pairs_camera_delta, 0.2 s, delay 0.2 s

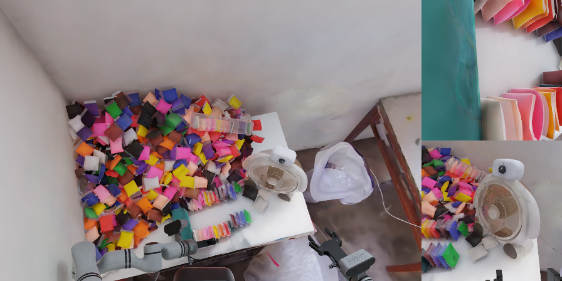R 384 337 1061, -32 -43 84, 92 -34 18, 64. L 20 413 1228, 66 11 74, 70 -43 -57, 0. Camera 1300, 1 -45 -89

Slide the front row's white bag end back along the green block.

L: position x=-5 y=-15 z=+8 rotation rx=+0.2 ry=-0.2 rz=+0.1
